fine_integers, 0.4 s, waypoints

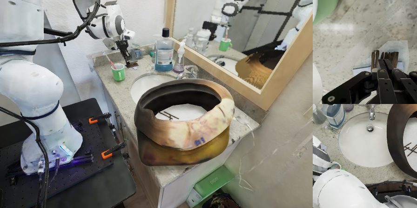R 475 404 39, 16 -2 -99, 2 100 -2, 5. Camera 128 -498 565, 40 60 -69, 85 -52 3
47486,40418,3862,280,29850,-271,474

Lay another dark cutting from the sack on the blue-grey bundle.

47726,40938,3232,328,29817,-75,45
